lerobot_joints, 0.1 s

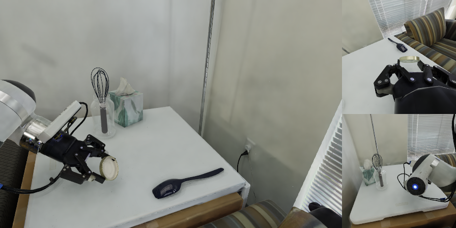R joints 38 52 -20 -108 -73 131 -19, 616 21 69, 42 -78 -47, -91 -39 -16, 65. Camera 310 -354 477, 77 46 -44, 54 -84 6
{"j1.pos": 38.0, "j2.pos": 51.9, "j3.pos": -19.8, "j4.pos": -108.3, "j5.pos": -73.0, "j6.pos": 131.4, "j7.pos": -18.7, "grip.pos": 74}

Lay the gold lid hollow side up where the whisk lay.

{"j1.pos": 37.6, "j2.pos": 56.5, "j3.pos": -20.8, "j4.pos": -106.3, "j5.pos": -74.4, "j6.pos": 129.1, "j7.pos": -21.1, "grip.pos": 28}
